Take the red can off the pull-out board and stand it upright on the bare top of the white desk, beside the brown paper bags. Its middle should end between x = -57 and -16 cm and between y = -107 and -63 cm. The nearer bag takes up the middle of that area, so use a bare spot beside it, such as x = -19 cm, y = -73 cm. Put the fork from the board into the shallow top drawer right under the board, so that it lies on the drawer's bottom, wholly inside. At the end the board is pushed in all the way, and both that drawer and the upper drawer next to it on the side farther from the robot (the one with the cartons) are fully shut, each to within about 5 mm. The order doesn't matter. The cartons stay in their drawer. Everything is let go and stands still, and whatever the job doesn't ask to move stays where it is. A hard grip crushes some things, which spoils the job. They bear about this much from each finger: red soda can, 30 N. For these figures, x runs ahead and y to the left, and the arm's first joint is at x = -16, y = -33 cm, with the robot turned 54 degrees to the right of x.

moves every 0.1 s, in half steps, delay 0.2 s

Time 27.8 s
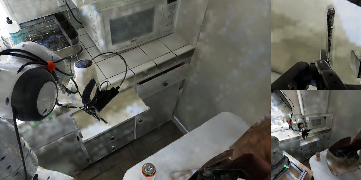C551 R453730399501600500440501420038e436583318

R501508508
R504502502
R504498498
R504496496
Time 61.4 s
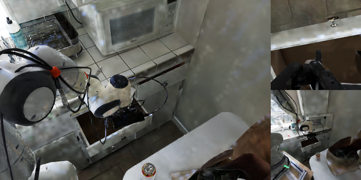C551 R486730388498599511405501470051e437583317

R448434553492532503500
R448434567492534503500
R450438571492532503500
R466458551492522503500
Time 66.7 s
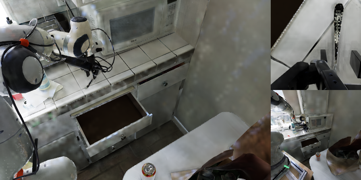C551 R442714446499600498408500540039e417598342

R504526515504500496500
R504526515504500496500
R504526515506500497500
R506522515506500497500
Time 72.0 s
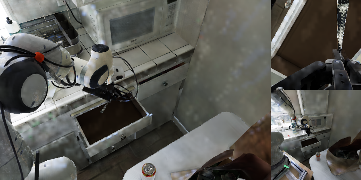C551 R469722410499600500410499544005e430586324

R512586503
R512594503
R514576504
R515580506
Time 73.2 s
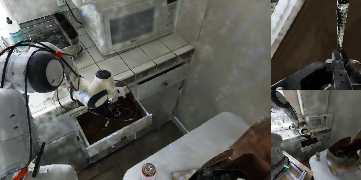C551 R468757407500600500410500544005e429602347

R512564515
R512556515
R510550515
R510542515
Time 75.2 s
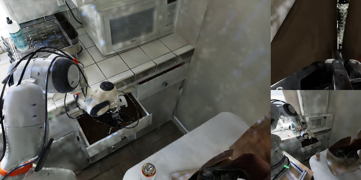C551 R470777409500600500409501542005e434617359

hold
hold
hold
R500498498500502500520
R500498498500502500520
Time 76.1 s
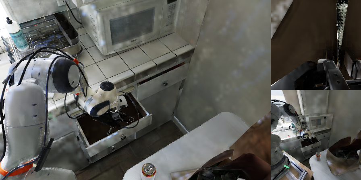C551 R470777410500600500409500542024e434618359

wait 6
R500452498
R500406498
R498364496
R489336491
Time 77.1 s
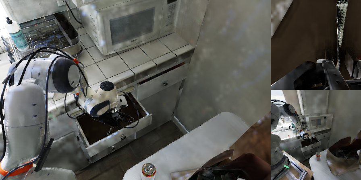C551 R471776410501600501409501542025e433616358

R490336467498492504491
R496350445499482506491
R509398417502470504493
R523438398504458504500
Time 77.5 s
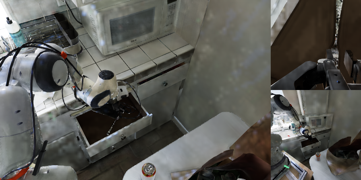C551 R473756412503600503408501539019e430604349

R532472391506452503500
R540488396508448501500
R539494404512446501500
R538494412512446501500
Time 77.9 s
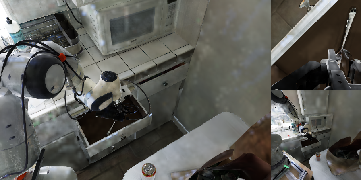C551 R478747400501600505402500521016e435594338

R538492416514446502500
R539490418514446502500
R537500424516446502500
R536510428516446502500
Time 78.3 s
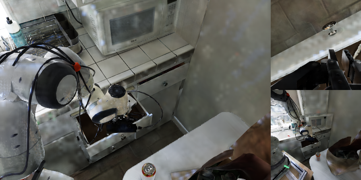C551 R485749386498599510400499494016e444592332

R526538449516452502500
R518562466514456502500
R510576483510464503500e612554504
R504594502510468503500e627576514
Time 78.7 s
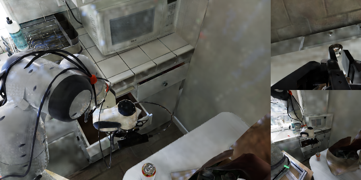C551 R491751375494598517405499469016e455592327

R500606518509472505500
R499606524509478505500
R491594545508484505500
R481578562508488505500
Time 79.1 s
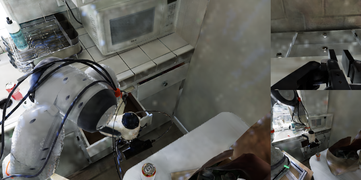C551 R491761371490598520412500453016e469598327

R469552579508492505500e551568526
R462532588508496505500
R457518594511498505500
R455510598513502508500
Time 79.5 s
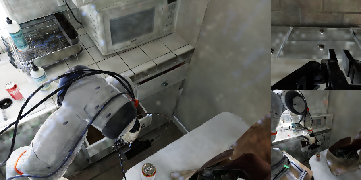C551 R488771377486597521415500447016e480609329

R455508596513502509500
R450508603517502512500
R448508607517504514500e544558503
R453506601517504514500
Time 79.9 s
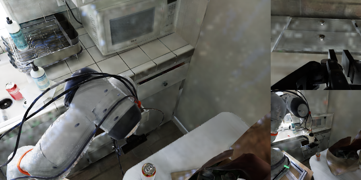C551 R482772386485596525416501446016e483613330

R450506607517504514500
R448506609515504512500
R450506603513504509500
R448506609511504507500
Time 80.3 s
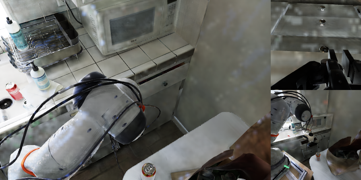C551 R476772396481593530416500446016e487618331

R445506613509504505500
R450506607506502505500
R448504605e450518573
R451504599e440512572
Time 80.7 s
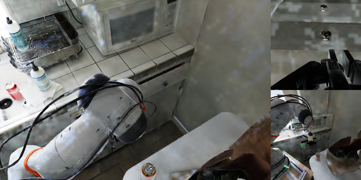C551 R469772407478591534416500446016e488622334

R459504578
R464504568
R469504561504500504500
R472504557503500506500
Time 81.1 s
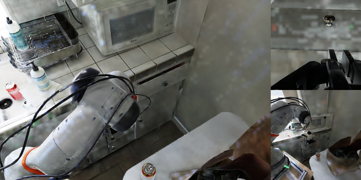C551 R464772417480592535415501447016e482623341

R477504548503500506500e464504532
R477504548501500506500e462504534
R477504546
R475502545
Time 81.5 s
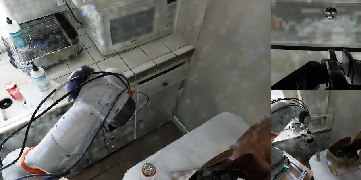C551 R462772421480591535415501448016e478624345

R473500543
R473498543504498504500
R473498543503498506500
R475498540503498506500e470500521
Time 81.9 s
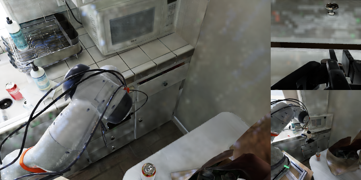C551 R460773424480592535415501448016e476624347

R475498540503498506500e470500521
R475496540503498506500
R478492538504498504500
R478490538505498507500
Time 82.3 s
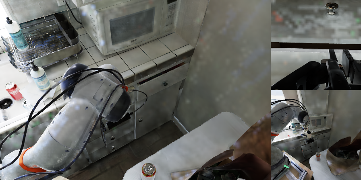C551 R460774424480592534415501448016e474624348

R478490538505498507500
R478488538505498507500
R478488538505496507500
R478488536506496505500
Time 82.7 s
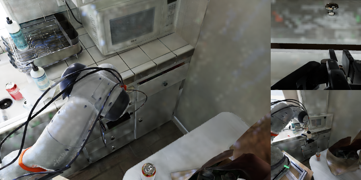C551 R460774424480592534414501448016e473624349

R480486536506498505500
R507486527506498505500
R536486516506498505500
R563486509506498505500
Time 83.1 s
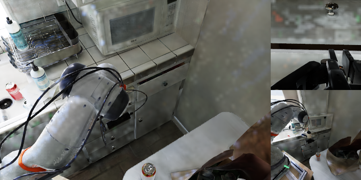C551 R460775425480592534415500448016e473624349

R592484508
R608484504504502500500
R608490492502504500500
R599496495500508502500
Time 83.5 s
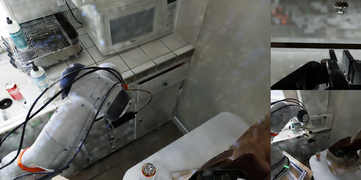C551 R467773427477590537415500448016e473623348

R592498504500510502500
R589498514502512504500
R588498522502512504500
R588500526502514504500
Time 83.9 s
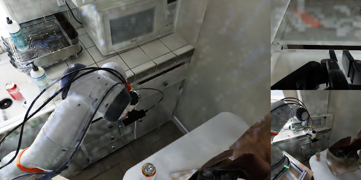C551 R482770431478589541413502450016e474622347

R587504528502514504500
R589510528500514504500
R589516530500514504500
R589520530500514504500
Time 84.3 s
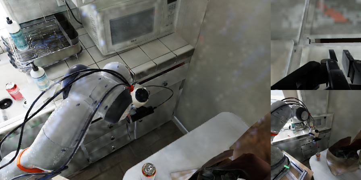C551 R494765438479587546411502455016e476622346

R589524532500514504500
R591526534500514504500
R591528534500514504500
R590528538500516504500
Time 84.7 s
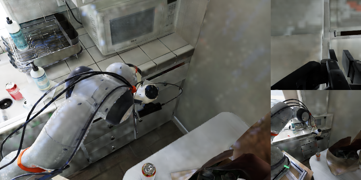C551 R506762445480584550408502461016e477625347

R588528544500516504500
R573532534498514502500
R550536536496510502500
R532540538494508501500
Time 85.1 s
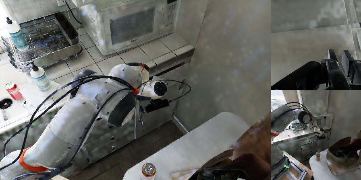C551 R516759452482582554406501466016e478630348

R514542540494506501500
R504544539494506499500e493560525
R494542538494506499500
R490540535494504501500
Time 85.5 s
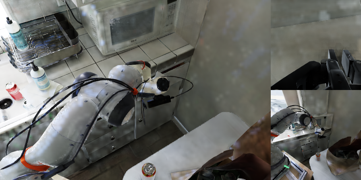C551 R520758461483582555405501469016e477636352

R491538529496504500500
R498538516496504500500
R494536519496504502500
R489534523496504502500
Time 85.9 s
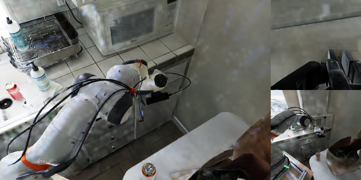C551 R519759466483582554405501469016e476639354

R485534528
R480532532
R476532536
R472530539
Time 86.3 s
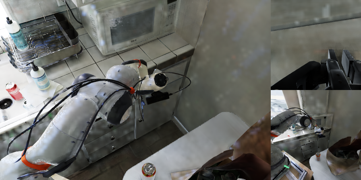C551 R519760466484583554405502470016e475640355

R470528539
R468528539501504506500
R468528539501504506500
R468526539501502506500
